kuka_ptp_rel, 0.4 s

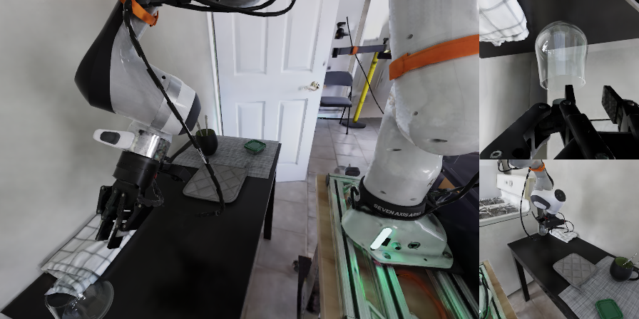R joints -9 19 27 -128 70 146 -123, 539 275 157, 12 71 -70, -98 19 3, 31. Camera 212 417 479, 28 -80 -54, -95 -30 -4

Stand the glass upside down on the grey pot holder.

PTP_REL {A1 0.22, A2 -0.29, A3 -0.16, A4 -0.16, A5 -0.38, A6 0.25, A7 0.66}
GRIP(31.3)
